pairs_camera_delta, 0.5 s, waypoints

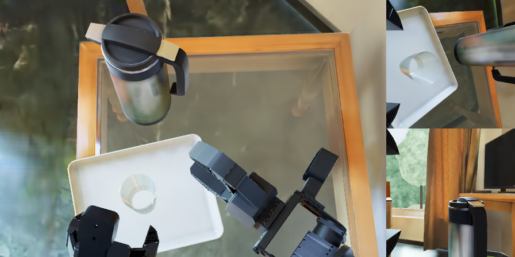R -11 33 789, -79 -59 19, 0 30 95, 94. L -118 157 934, 19 -40 90, 96 27 -8, 94. Camera 1096, 0 -29 -96

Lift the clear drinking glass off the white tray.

R: position x=+0 y=+0 z=+0 grip=-1 | L: position x=+18 y=-33 z=+76 rotation rx=-0.1 ry=+0.1 rz=+0.5
